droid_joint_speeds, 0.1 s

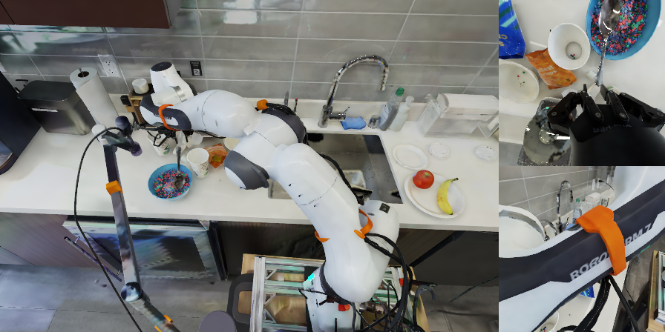R joints 61 52 -17 -62 14 113 27, 497 595 306, 1 0 -100, -29 96 0, 38. Camera -267 249 1131, 62 5 -78, 8 -100 0

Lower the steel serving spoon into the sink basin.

[0.02, 0.07, 0.00, 0.09, -0.01, -0.03, 0.11, 0.56]
